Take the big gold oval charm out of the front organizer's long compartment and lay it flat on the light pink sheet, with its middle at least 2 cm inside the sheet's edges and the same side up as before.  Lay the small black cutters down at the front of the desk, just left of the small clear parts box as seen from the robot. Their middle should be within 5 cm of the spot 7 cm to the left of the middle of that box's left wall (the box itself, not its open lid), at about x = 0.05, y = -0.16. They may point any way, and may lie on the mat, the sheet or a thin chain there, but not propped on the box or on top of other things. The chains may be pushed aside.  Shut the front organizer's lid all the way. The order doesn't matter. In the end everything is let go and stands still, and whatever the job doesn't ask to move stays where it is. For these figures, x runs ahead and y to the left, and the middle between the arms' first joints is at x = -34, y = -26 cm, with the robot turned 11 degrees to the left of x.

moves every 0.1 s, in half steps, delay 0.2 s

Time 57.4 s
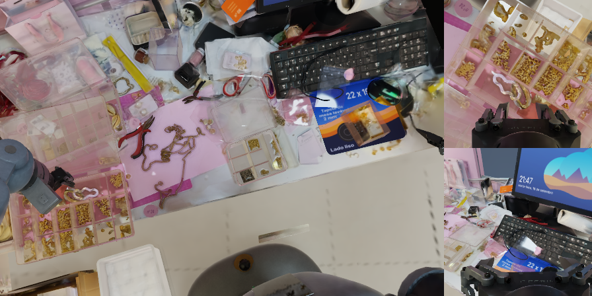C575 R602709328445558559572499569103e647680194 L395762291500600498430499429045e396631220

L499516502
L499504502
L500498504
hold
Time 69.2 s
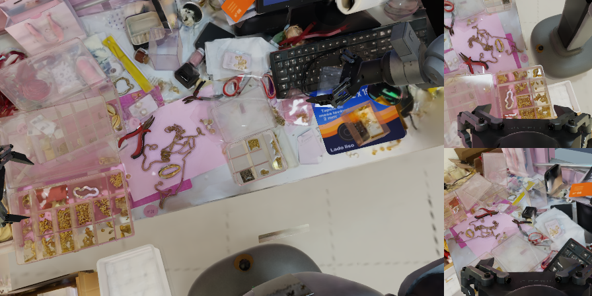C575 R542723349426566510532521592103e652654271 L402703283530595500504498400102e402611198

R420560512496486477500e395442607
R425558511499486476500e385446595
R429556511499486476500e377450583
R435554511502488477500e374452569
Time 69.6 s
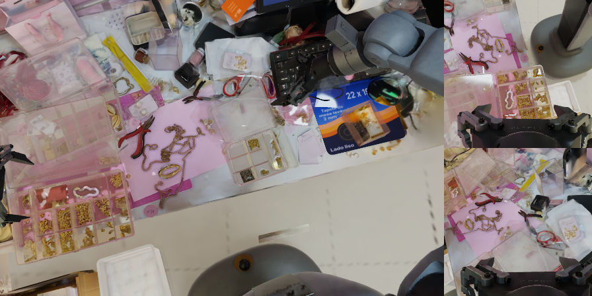C575 R523735351436576498524523594103e634642296 L402703283530595500504498400102e402611198

R443550514505490476500e373456555
R447544515507490477500e375462543
R448538518511490478500e378468531
R452534518512492481500e385472519
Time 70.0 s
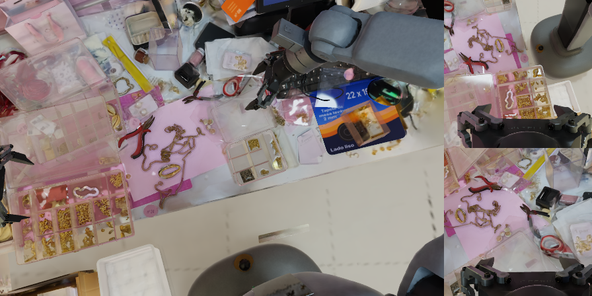C575 R509746352449586493519520596103e608632311 L402703283530595500504498400102e402611198

R457526517511492483500e394476512
R461520517513492484500e403480505
R463516518511492487500e416484499
R469512514510494491500e428488497
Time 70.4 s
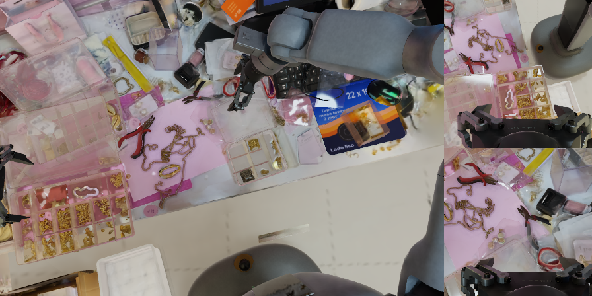C575 R497754355464593497514509599103e582626316 L402703283530595500504498400102e402611198

R478510513508496490500e444492495
R484506509507496494500e458494496
R488502508e477498498
R500502504e492500499
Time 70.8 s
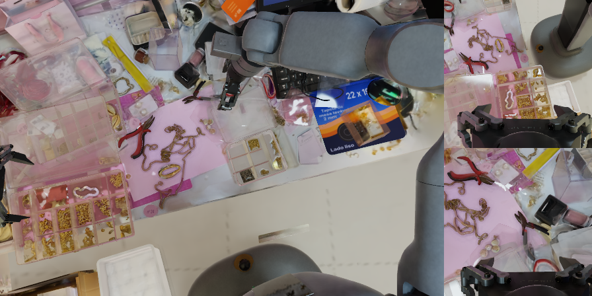C575 R491756357470595501510502599103e569623315 L402703283530595500504498400102e402611198

hold
hold
hold
hold
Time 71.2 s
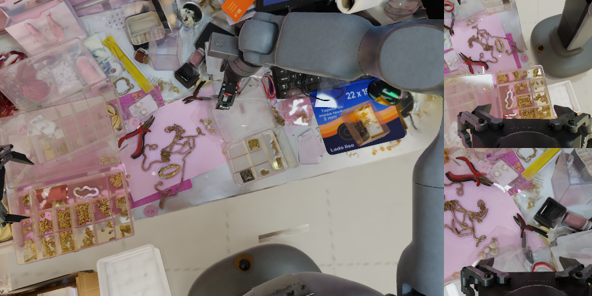C575 R490756358470595502510501599103e566623315 L402703283530595500504498400102e402611198

R502512501501492498460
R506522502501484498460
R507528503500484500460
R509528506500484500460
R506530502501486498460
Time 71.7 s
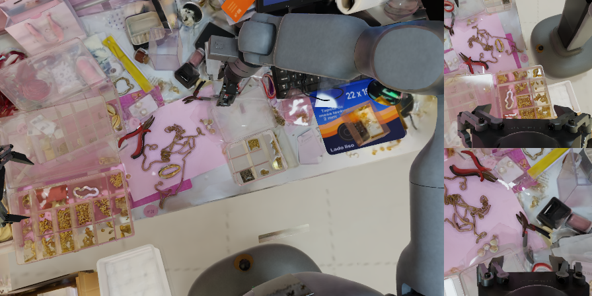C575 R491758358471596501504501600074e565624315 L402703283530595500504498400102e402611198

R503530503501488498472e506534513
R497530501498494499488e512538513
R493528502
R493514502
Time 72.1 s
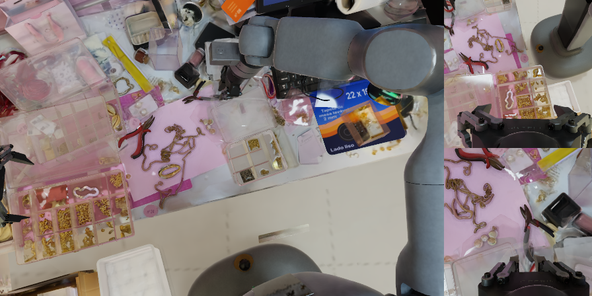C575 R492765358472596498492500600023e564629317 L402703283530595500504498400102e402611198

R497504501
R495498502
hold
hold
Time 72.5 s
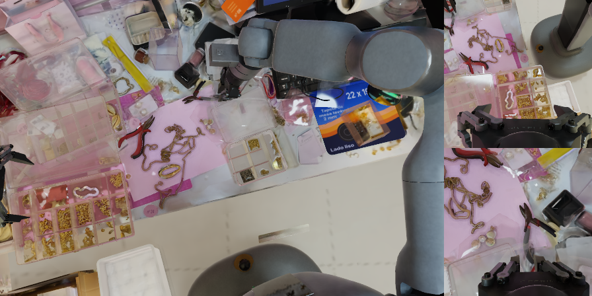C575 R491768358471596497493501600022e564633318 L402703283530595500504498400102e402611198

hold
R498504499
R498508499
R498510499
R496508500
R496508500e513516505
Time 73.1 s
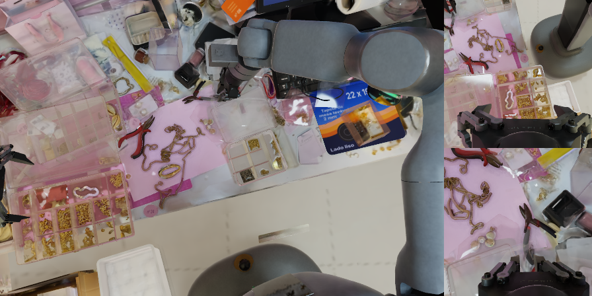C575 R491768358471596497493501600022e564634318 L402703283530595500504498400102e402611198

R497504501e517516507
R499506502
R499506504
R499508502
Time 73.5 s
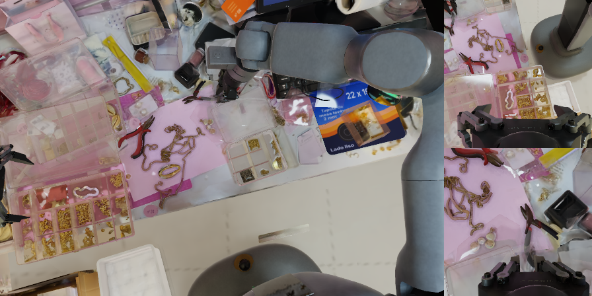C575 R490770358471596497493501600022e565636319 L402703283530595500504498400102e402611198

R497508501
R496510499
R496506499e509514504
R497506501e511514504
